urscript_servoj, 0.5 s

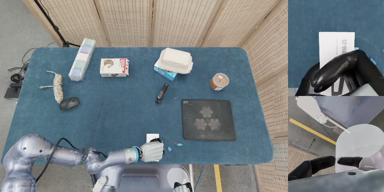R joints -22 -110 -25 -68 -103 88 -81, 65 -229 -29, 22 -31 -92, 83 56 0, 1, tips 5 101 102, -10 109 137, -18 87 88, -34 86 78, -50 86 70. L joints -67 -98 -7 -95 73 27 69, 252 -71 39, 21 1 -98, 0 -100 -1, 53, tips -8 91 121, 4 134 142, 15 84 91, 30 86 78, 46 87 67. Camera 226 -29 851, 34 0 -94, 1 -100 0
servoj([-0.3888, -1.9252, -0.4298, -1.1920, -1.7993, 1.5350, -1.4058]) # right
rq_move(253) # right
set_thumb([0.005, 0.101, 0.102]) # right
set_index([-0.010, 0.109, 0.137]) # right
set_middle([-0.018, 0.087, 0.088]) # right
set_ring([-0.034, 0.086, 0.078]) # right
set_little([-0.050, 0.086, 0.070]) # right
servoj([-1.1709, -1.7123, -0.1260, -1.6497, 1.2700, 0.4785, 1.1956]) # left
rq_move(119) # left
set_thumb([-0.008, 0.091, 0.121]) # left
set_index([0.004, 0.134, 0.142]) # left
set_middle([0.015, 0.084, 0.091]) # left
set_ring([0.030, 0.086, 0.078]) # left
set_little([0.046, 0.087, 0.067]) # left

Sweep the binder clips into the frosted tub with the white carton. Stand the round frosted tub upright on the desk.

servoj([-0.3960, -2.0558, -0.4028, -0.9358, -1.7746, 1.5154, -1.2680]) # right
rq_move(255) # right
set_thumb([0.005, 0.101, 0.103]) # right
set_index([-0.010, 0.110, 0.137]) # right
servoj([-1.4002, -1.8701, -0.2016, -1.4992, 0.9799, 0.4774, 1.2959]) # left
rq_move(236) # left
set_thumb([-0.008, 0.091, 0.122]) # left
